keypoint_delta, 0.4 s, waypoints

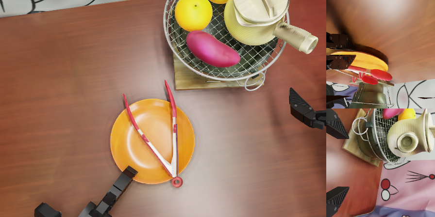R 311 786 212, -35 60 72, 90 1 43, 108. L -78 899 9, 48 53 70, 30 -85 44, 11. Camera 920, 0 98 18, 100 0 0

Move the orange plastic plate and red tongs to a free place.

L500499501497509494504491503
